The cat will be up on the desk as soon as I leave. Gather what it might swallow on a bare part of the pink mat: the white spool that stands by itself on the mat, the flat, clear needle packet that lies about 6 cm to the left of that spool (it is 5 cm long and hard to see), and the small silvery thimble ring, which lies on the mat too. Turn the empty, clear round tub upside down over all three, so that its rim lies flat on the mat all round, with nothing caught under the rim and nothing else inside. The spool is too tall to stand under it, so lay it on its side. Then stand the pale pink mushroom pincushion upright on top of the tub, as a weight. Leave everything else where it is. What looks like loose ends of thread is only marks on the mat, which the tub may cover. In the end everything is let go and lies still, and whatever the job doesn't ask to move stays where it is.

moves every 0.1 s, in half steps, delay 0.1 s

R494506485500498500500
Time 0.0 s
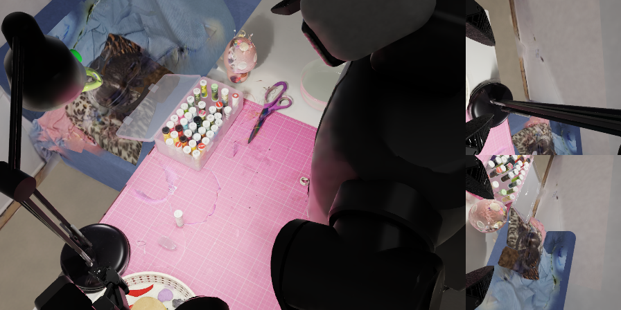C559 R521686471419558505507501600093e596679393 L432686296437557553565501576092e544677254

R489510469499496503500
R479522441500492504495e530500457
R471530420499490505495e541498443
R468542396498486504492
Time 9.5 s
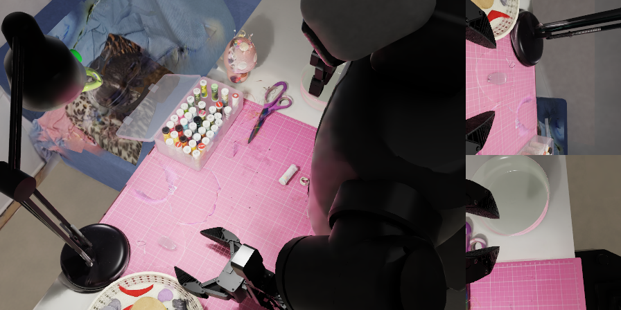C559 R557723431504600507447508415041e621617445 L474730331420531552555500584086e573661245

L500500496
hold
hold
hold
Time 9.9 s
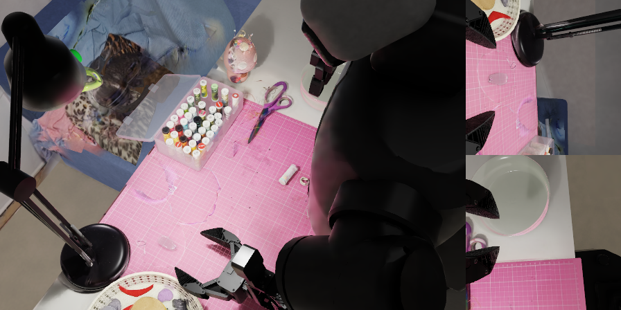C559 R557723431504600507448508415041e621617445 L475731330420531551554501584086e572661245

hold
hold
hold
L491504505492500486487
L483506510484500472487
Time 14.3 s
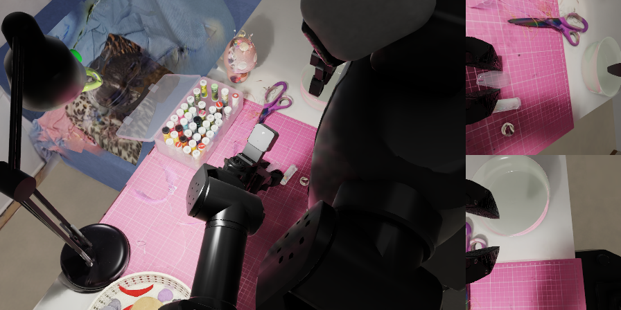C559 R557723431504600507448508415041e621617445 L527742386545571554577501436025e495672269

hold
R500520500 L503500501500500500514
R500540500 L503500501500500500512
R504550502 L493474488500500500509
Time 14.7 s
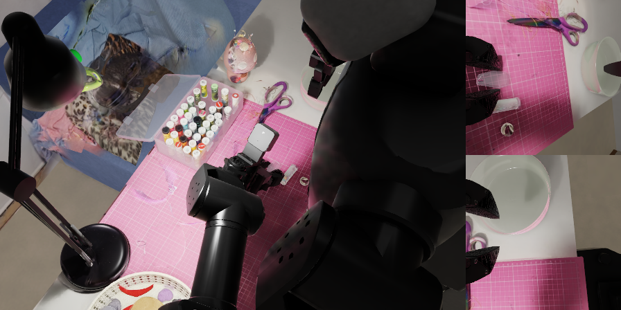C559 R556726431503600507447508416041e619616446 L527742386545571554577501436030e495671268

R505552501 L482448473
R507552500 L463432450500498500500
R507552500 L454428430500494500500
R508530502 L450438408500492500500
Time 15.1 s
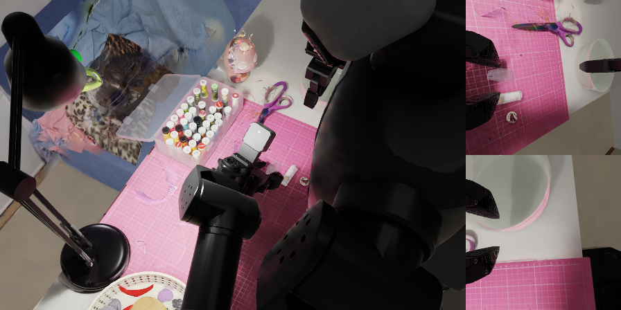C559 R555737431503600507447507416041e608612451 L522730376545571554578500437035e492666258

R511510503 L454446399501492502500
R505502504 L453450393501490502500
R502502503 L453448393500490500500e516426386
L453452393498490501500e517414392
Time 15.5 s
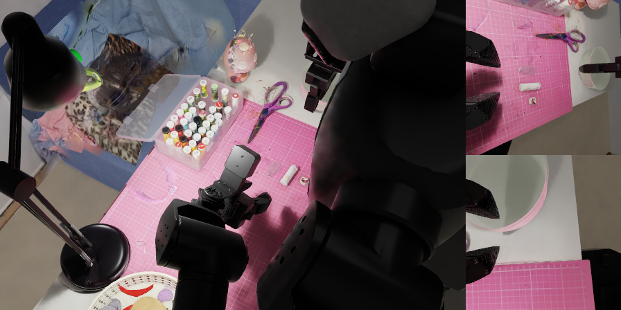C559 R557739431504600507447508415041e604611453 L513719355541571557581500442035e491653237

L454452395498490501500
L461462414499492503500
L466474434499494503500
L486488464
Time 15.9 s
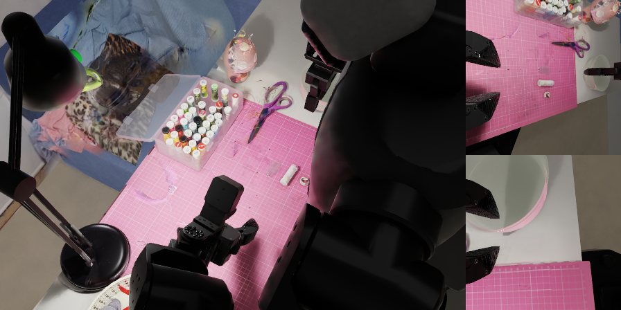C559 R557739431504600507448508415041e604611453 L506711338538570560584500446035e492637221

L492498486
hold
hold
hold
R500500500500500500460
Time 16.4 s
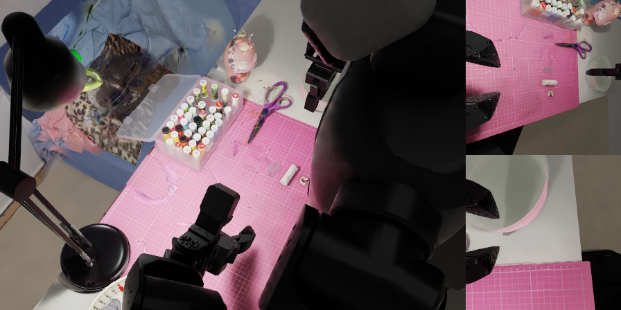C559 R557739431504600507448508415041e604611453 L505711337538571560585500447035e492632219

R500500500500500500460
R500500500500500500468
R500500500500500500487
hold
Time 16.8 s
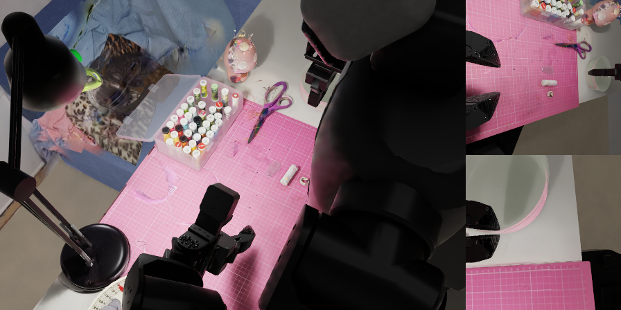C559 R557739431504600507448508415005e605611453 L505711337538571560585500447035e492632219

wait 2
R500482500
R500464500
R490454499
R487454501
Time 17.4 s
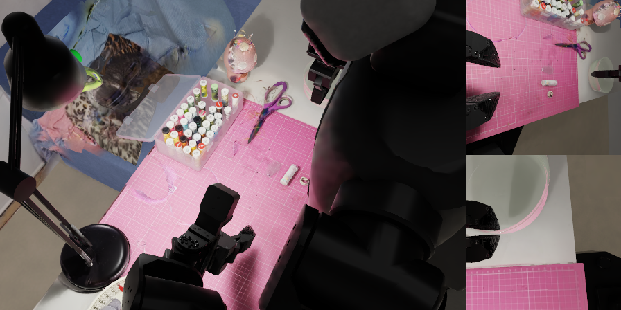C559 R558734431506600507448509415005e610613450 L505711337538571560585500447035e492632219

R488472500
R488490500
R496496500
R496496500
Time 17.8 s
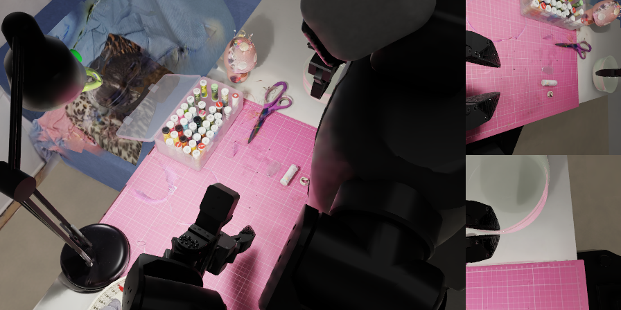C559 R557730431505600507448509415005e615615448 L505711337538571560585500447035e492632219

R496498500
R496498500
hold
hold
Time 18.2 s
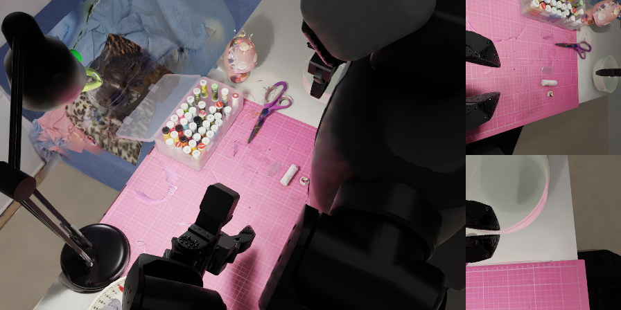C559 R557730431505600507447509415005e617616447 L505711337538571560585500447035e492632219

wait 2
R491474480486500508496
R483448459471498515496
R465422444455502527496
R458406437446502534496
R456412438444502535496
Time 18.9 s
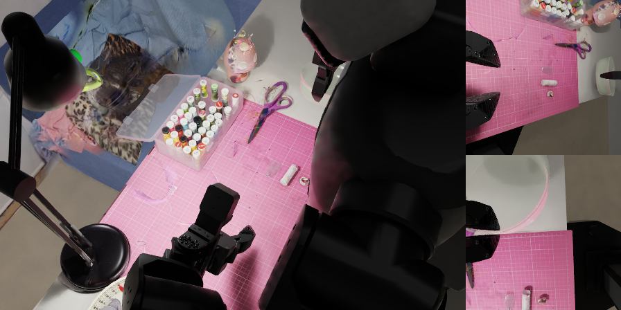C559 R552715417489596475451473417005e627621440 L505711337538571560585500447035e492632219

R459422434443502534496
R462434432442502532496
R461444430440500533496
R462458427439500534496
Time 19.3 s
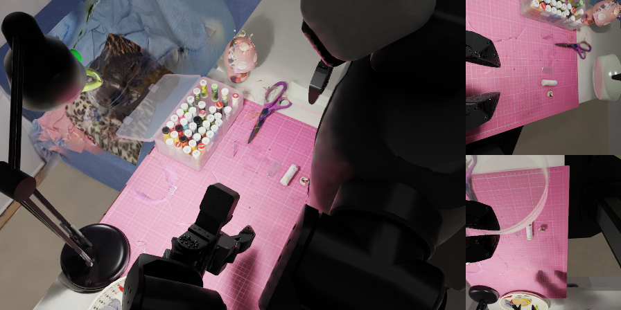C559 R544700401468570437464429439005e630630433 L505711337538571560585500447035e492632219

R461466426439500534496
R459472422439500534496e480580466
R454476423439500534496e475566470
R464490416437498535496
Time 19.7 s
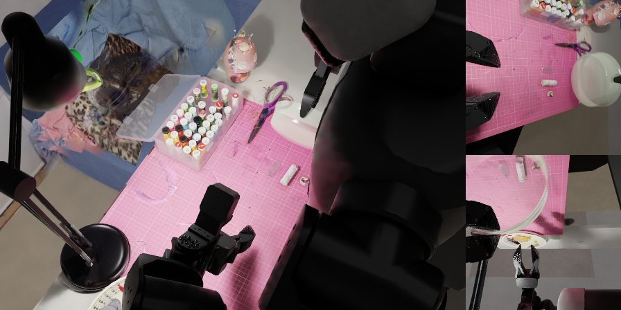C559 R537694386456528415486404475005e626646426 L505711337538571560585500447035e492632219

R463500410434496534496
R465516414436496533496
R474534420445496528496e430566476
R488550452469496514496e446542490
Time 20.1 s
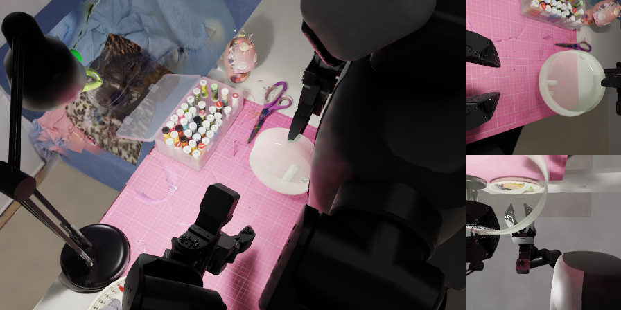C559 R530695372456483412509401514005e619658421 L505711337538571560585500447035e492632219

R499560479491496501496
R499546498
R499528498
R499514498
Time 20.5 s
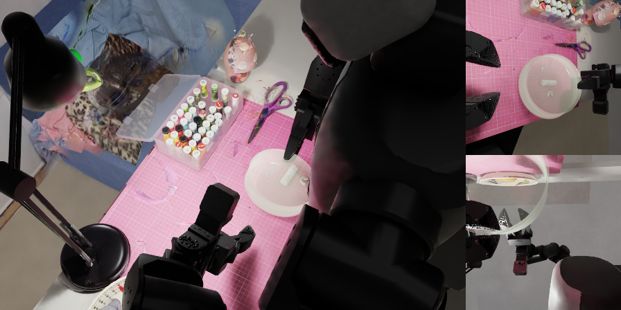C559 R529704368458474413512403523005e611664419 L505711337538571560585500447035e492632219

R501512497e495498508
R503510498e498496508
R504510500
R504510500
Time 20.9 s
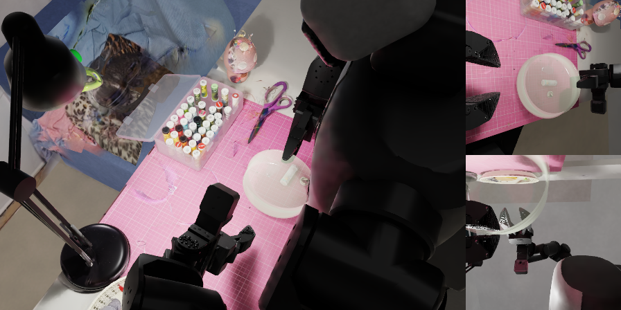C559 R528704368458473413513404524004e610664420 L505711337538571560585500447035e492632219

R504510500
R504510500
R504510500
R508510509504500495508
R513512518509500495500
R517514525512500493500
R516514528514500492508
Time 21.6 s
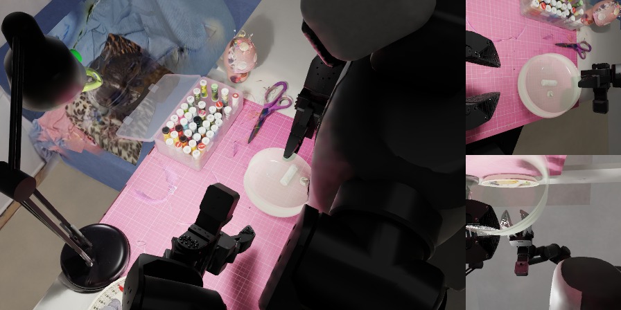C559 R530705371457478412510403520007e611662422 L505711337538571560585500447035e492632219

R517516529517500490514e514466531
R517518529520500491508e515464533
R520516525522498489516
R516512523522500489512
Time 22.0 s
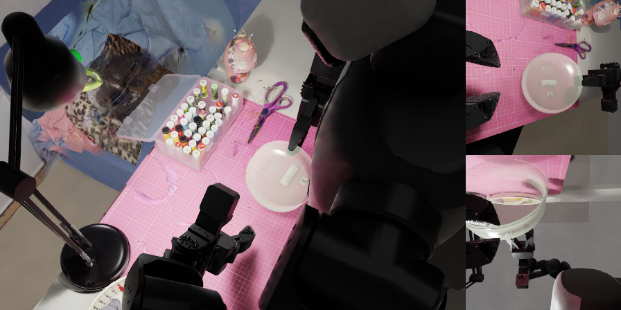C559 R533709376456494410503400505019e615656427 L505711337538571560585500447035e492632219

R514514524525500487525
R512514521527500486520
R510518517529500485530
R509524515530500484521
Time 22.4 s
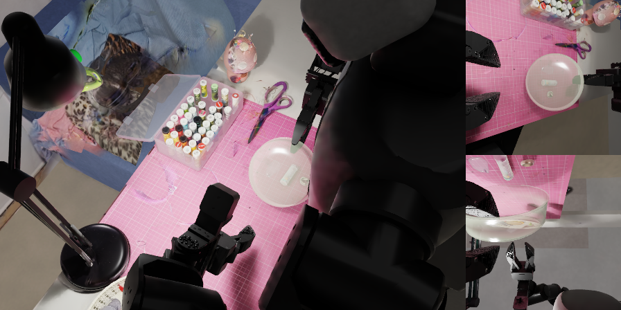C559 R535714381457518412492402484046e619650430 L505711337538571560585500447035e492632219

R506530510533500485530
R504534507533500485521
R503538498529500485530
R500542496527500486522e502502496
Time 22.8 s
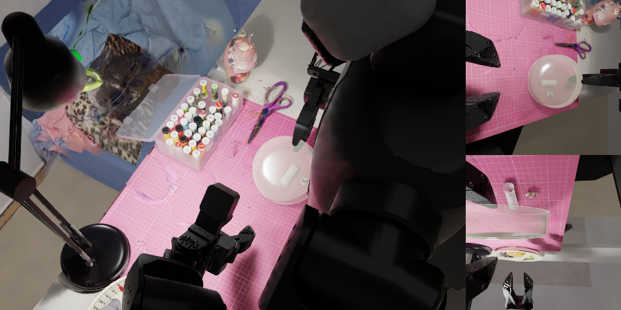C559 R536723384461544420481410460077e622647430 L505711337538571560585500447035e492632219

R499544491523500488515e498506497
R499546491523498488506
R498536497518500492500
R499526498515500494500
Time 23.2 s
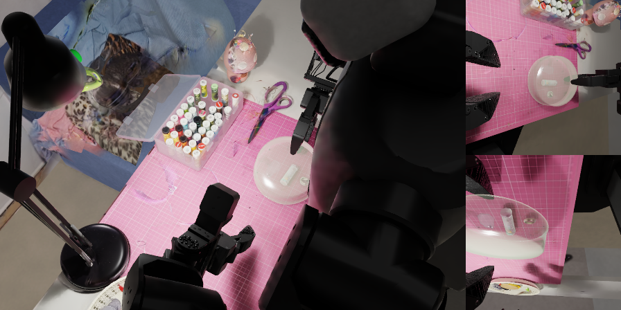C559 R537732384465560428474420446093e622648429 L505711337538571560585500447035e492632219

R502520503513500495500
R502508503509500495500
R505504509509500495500
R504502511508500498500
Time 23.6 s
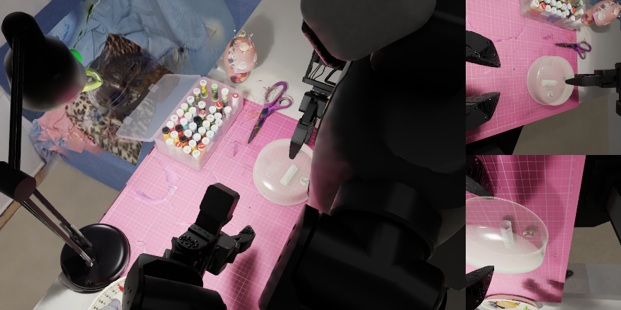C559 R538737386469570436470428437093e622649429 L505711337538571560585500447035e492632219

R508498514
R510498517
R514496527
R518494534
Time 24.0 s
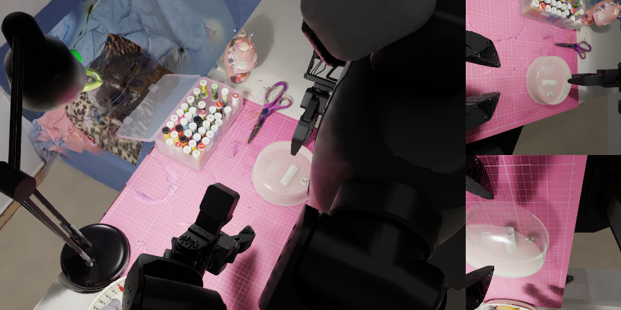C559 R540736390469571436470429436093e622647430 L505711337538571560585500447035e492632219

R512498521
R506500506
hold
hold
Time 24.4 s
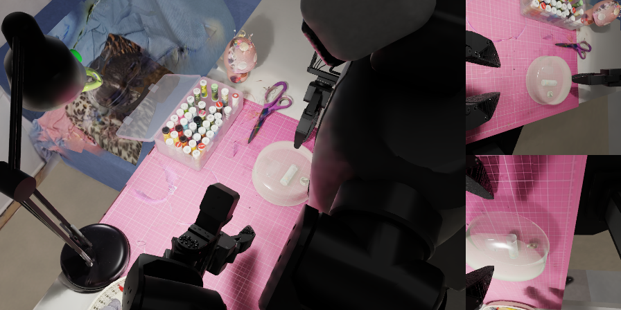C559 R541736393469571437470430436093e623644431 L505711337538571560585500447035e492632219

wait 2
R507474517
R516448535
R505452555489524493500
R494466564477546488500
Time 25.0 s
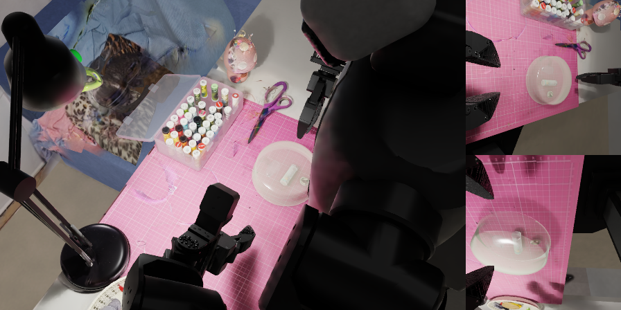C559 R542728398466568436465427442093e625640432 L505711337538571560585500447035e492632219

R487490568473558486500
R483500561470560485500
R481506558469560483500
R480506556469560483500
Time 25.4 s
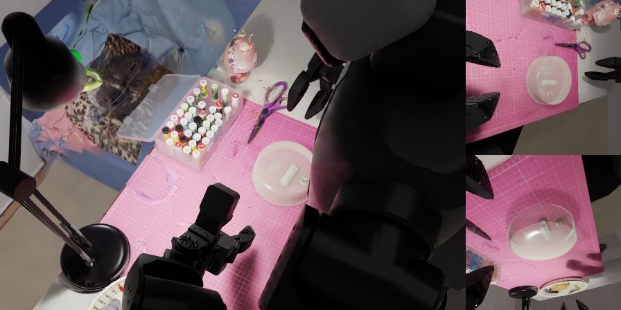C559 R537725412445560441439423479093e628640430 L505711337538571560585500447035e492632219

R480508553468560484500
R483508554466560485500
R483510554464558486500
R482510552463556489500
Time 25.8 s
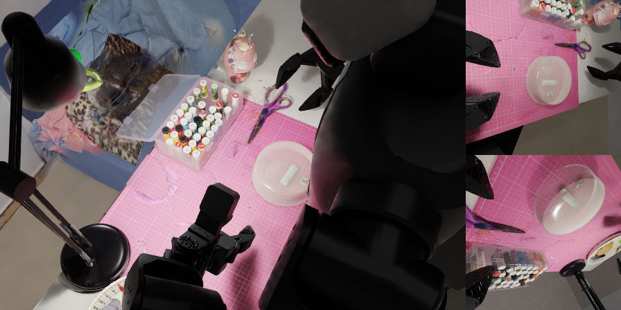C559 R532725424428553455433430527093e630641427 L505711337538571560585500447035e492632219

R480510553460554491500
R479510554456552493500
R476512558454550497500
R475512559454550501500
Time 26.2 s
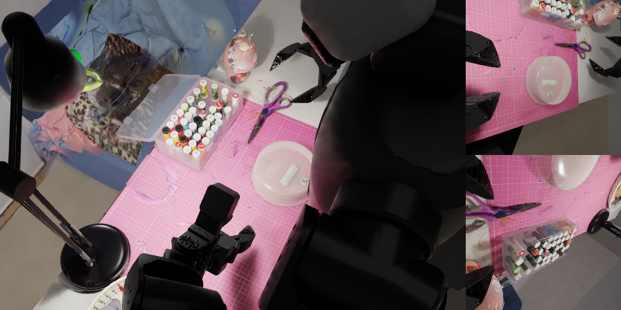C559 R527726437415544471450449570093e631644424 L505711337538571560585500447035e492632219

R474514562453548502500
R470512560452546505500
R469510562452548505494e489544462
R468510561451548508494e493542460
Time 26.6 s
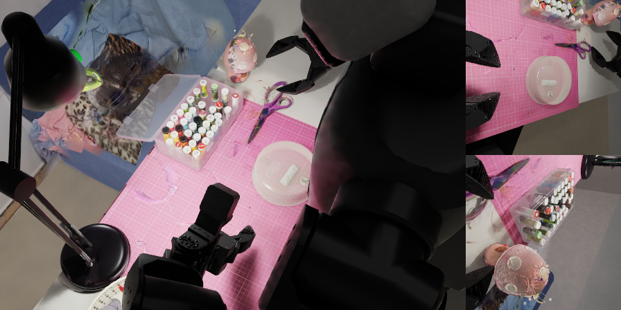C559 R522730451407536490481478596092e628651420 L505711337538571560585500447035e492632219

R470500551461538509494
R475500540471528506500
R485498518483516503500
R492496502497504502500
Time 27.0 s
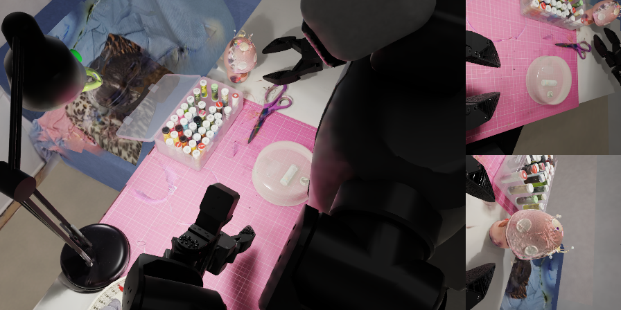C559 R517730459405532503503500600086e627655416 L505711337538571560585500447035e492632219

R496496498
hold
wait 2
R477508500
R457518502
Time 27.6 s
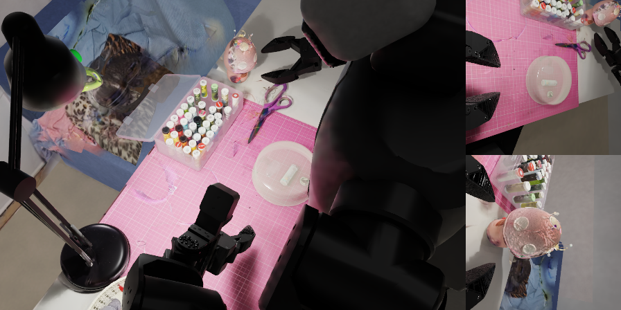C559 R516731459405532503503499600086e625657416 L505711337538571560585500447035e492632219

R442524504
R440526505
R439522503
R442522504
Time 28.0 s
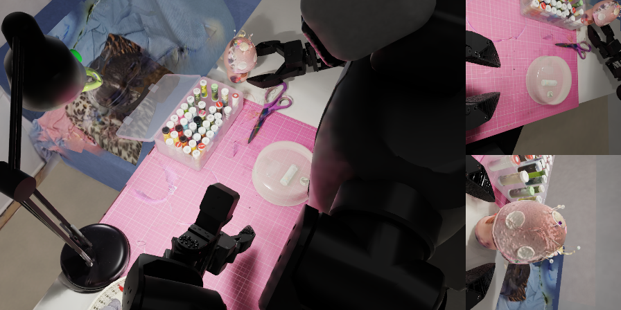C559 R506735460405532503503499600086e619662416 L505711337538571560585500447035e492632219

R466512502
R488504500
hold
hold
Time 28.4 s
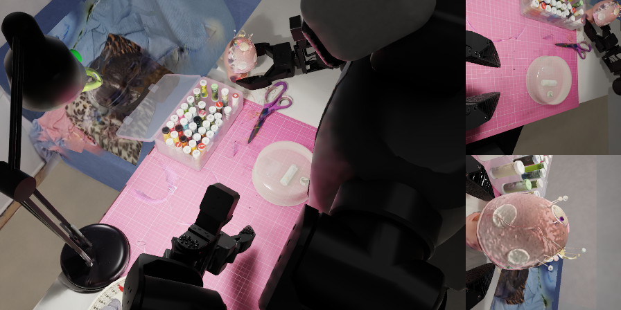C559 R500737460405531503503500600086e613665416 L505711337538571560585500447035e492632219

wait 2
R500500500500500500460
R500500500500500500460
R500500500500500500460
R500500500500500500474
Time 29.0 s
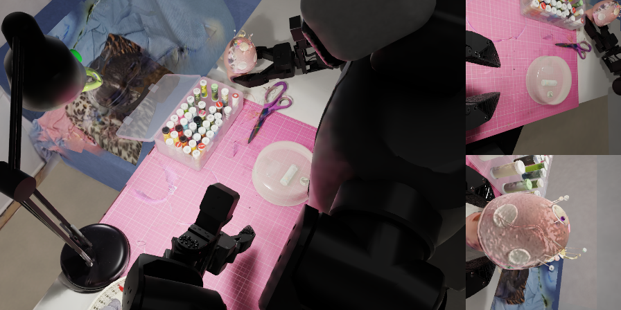C559 R500737460405531503503499600059e613665416 L505711337538571560585500447035e492632219

R500500500500500500485
R500500500500500500488
R500500500500500500489
R500500500500500500489
R514470501
R530440499
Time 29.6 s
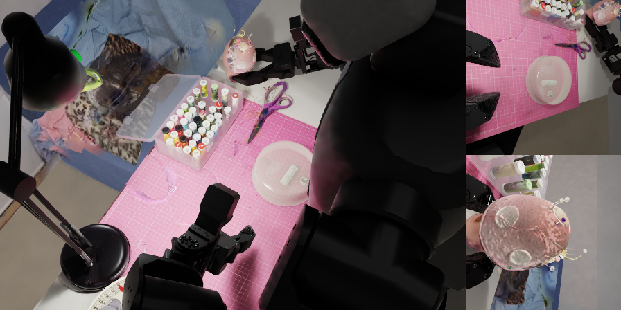C559 R501736460405532503503500600050e617662417 L505711337538571560585500447035e492632219

R545414485501496502490
R552408467500490500490
R548442425500478500490
R540474390500470500490e543468482
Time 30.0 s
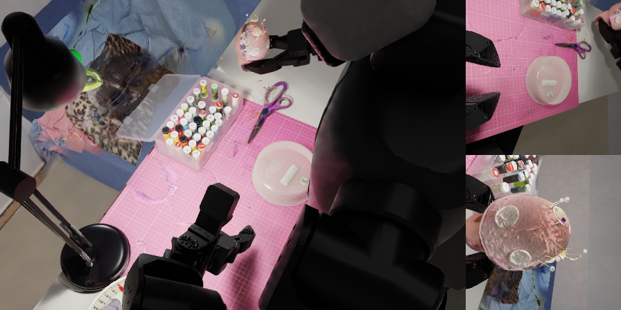C559 R510720453405530496496499600050e629651418 L505711337538571560585500447035e492632219

R537498374499468498490e533486473
R532494381500468500490
R529494380500466500490
R531496375500466500490
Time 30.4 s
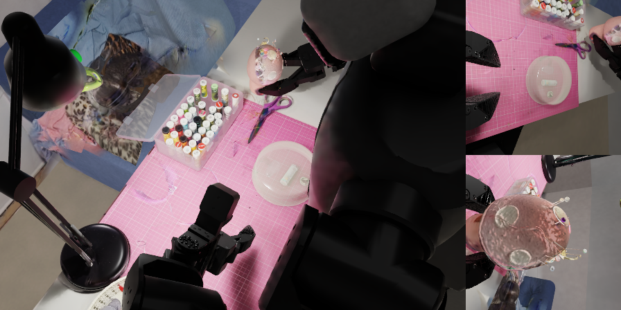C559 R517720428409532474472500596050e635647416 L505711337538571560585500447035e492632219

R531496375498466501490e515496482
R532498374498466501490e513500478
R528494379499470503490
R529494376498468501490
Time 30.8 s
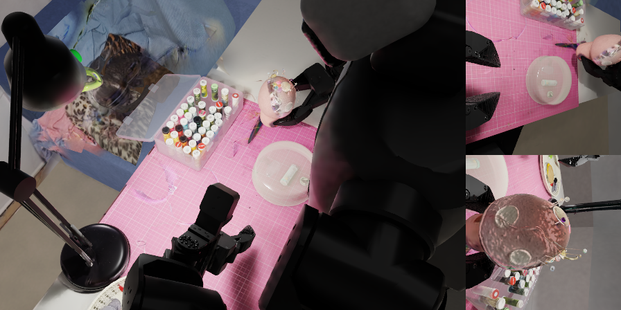C559 R523720405416532455452500588050e637646414 L505711337538571560585500447035e492632219

R531494375498466501490
R532494377498466501490
R521512411498476501490e498520480
R511530444500484500490e489534474
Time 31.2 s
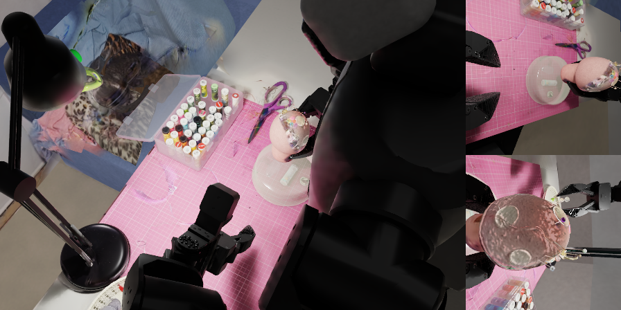C559 R530721379431531435432500573050e637647412 L505711337538571560585500447035e492632219

R499532479
R495526496
R497514502
hold
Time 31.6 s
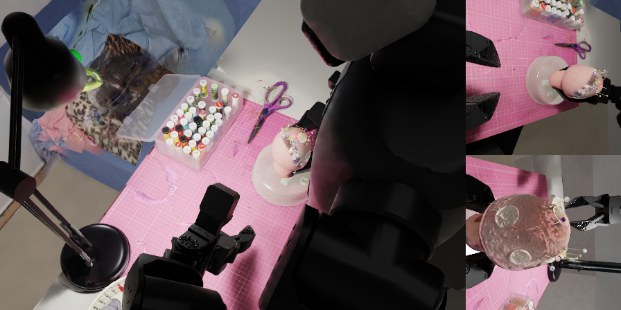C559 R530727376432532434430500572050e635651409 L505711337538571560585500447035e492632219

hold
hold
R500500500498500501535
R500500500498500501535
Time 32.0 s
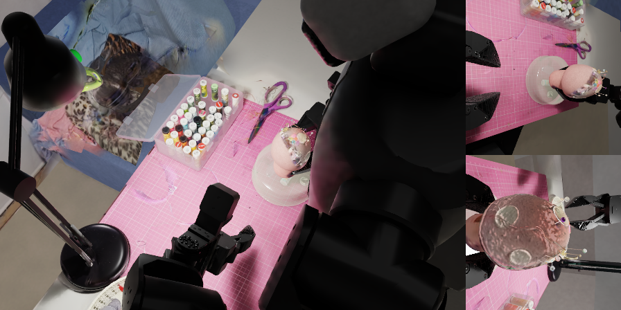C559 R530727376432531434430500571052e635652409 L505711337538571560585500447035e492632219

R500500500500502500529
R500498500500500500513
hold
hold
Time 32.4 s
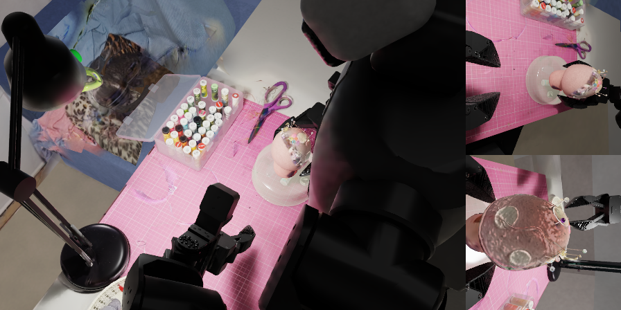C559 R530727376432531434430500572084e635651409 L505711337538571560585500447035e492632219

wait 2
R517492518
R536484537
R558478554
R569472561
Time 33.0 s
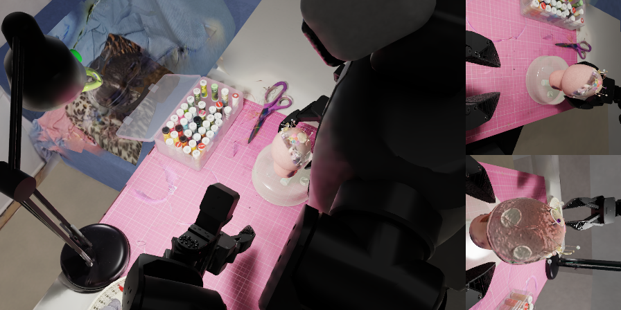C559 R536723382432530433430500572084e637646412 L505711337538571560585500447035e492632219

R570462563
R567454558e529438513
R555456546e525446506
R544460539
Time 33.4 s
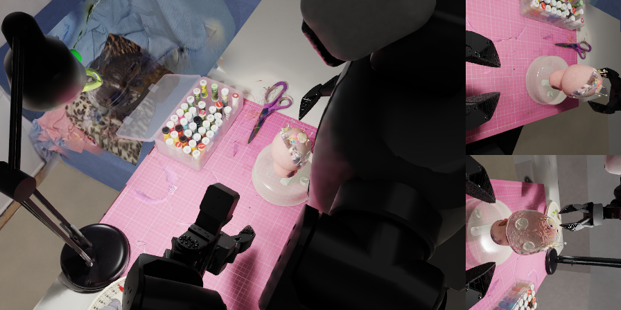C559 R547715393432530433430500572084e641637416 L505711337538571560585500447035e492632219

R526478520
R510494506
hold
hold
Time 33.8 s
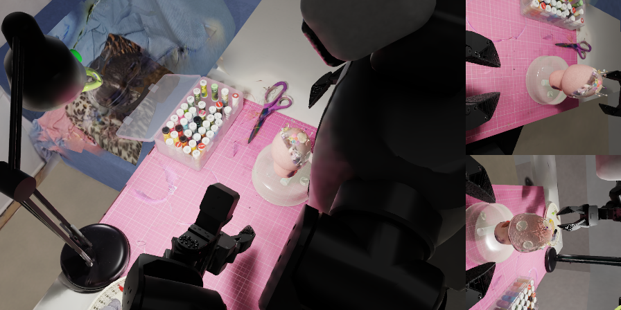C559 R551711397432531434430500572084e643632417 L505711337538571560585500447035e492632219

hold
hold
hold
hold
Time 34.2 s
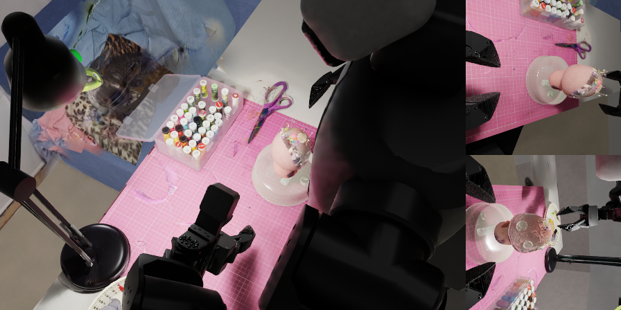C559 R551711397432531434430500572084e643632417 L505711337538571560585500447035e492632219

hold
hold
hold
hold
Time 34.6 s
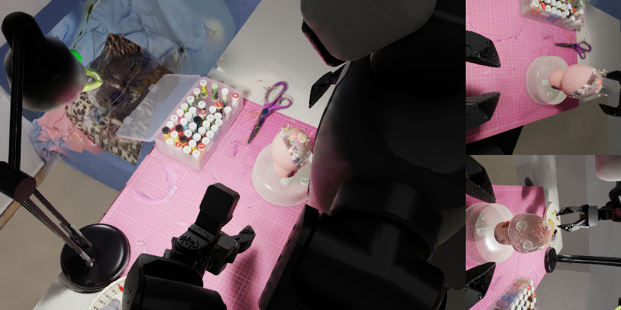C559 R551711397432531434430500572084e643632417 L505711337538571560585500447035e492632219

hold
hold
hold
hold
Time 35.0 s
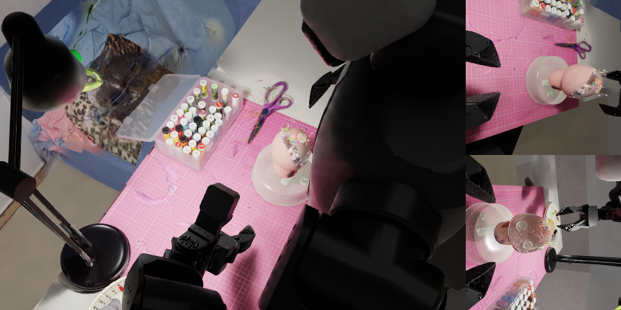C559 R551711397432531434430500572084e643632417 L505711337538571560585500447035e492632219

done
